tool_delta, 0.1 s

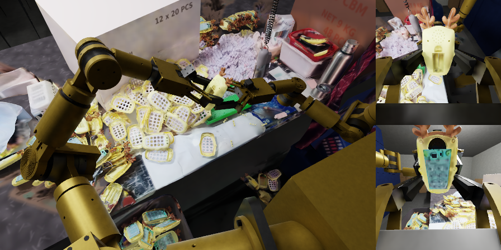R 72 577 517, -90 -23 -38, -39 0 92, 66. L 80 555 520, 73 62 30, 38 0 -93, 66. Camera 927, 0 81 58, 100 0 0

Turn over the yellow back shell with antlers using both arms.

R502500504499518502496 L505501499501482501489
